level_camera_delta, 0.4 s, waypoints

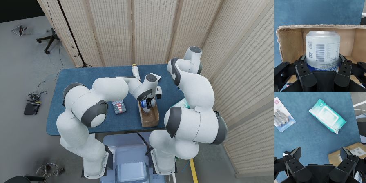R 331 894 636, -1 100 0, -27 0 -96, 85. L 96 1039 542, 0 100 -1, 16 -1 -99, 61. Camera 1198, 1 85 53, 100 -1 0

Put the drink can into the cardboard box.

R500500500 L501561507501500500460
